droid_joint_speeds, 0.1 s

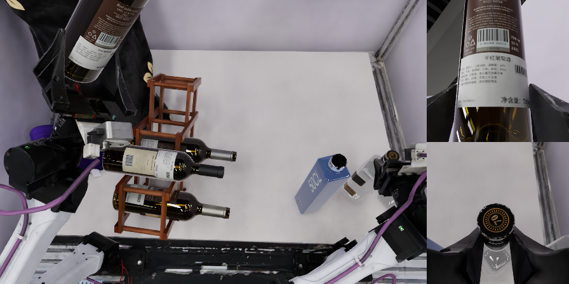R joints -60 31 42 -36 -59 -25, 204 -381 256, 97 2 -23, 4 -100 5, 28. L joints -23 50 61 35 12 61, 240 197 594, 54 -46 70, 33 -66 -68, 74. Camera -120 -7 981, 45 3 -89, 2 -100 -2

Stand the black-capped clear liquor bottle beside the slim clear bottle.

[0.03, 0.00, 0.00, -0.03, 0.04, 0.02, 0.21, 0.00, 0.00, 0.00, 0.00, 0.00, 0.00, 0.61]
